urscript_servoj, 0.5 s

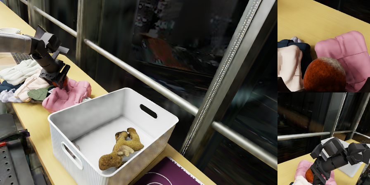R joints 36 152 138 -37 0 0, 503 368 93, 50 36 -78, 59 -81 0, 50. Camera 310 -412 551, 59 64 -48, 79 -57 21
servoj([0.6323, 2.6554, 2.4068, -0.6523, 0.0027, 0.0062])
rq_move(82)

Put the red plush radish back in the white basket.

servoj([0.6329, 2.5851, 2.3727, -0.6401, -0.0016, 0.0013])
rq_move(222)
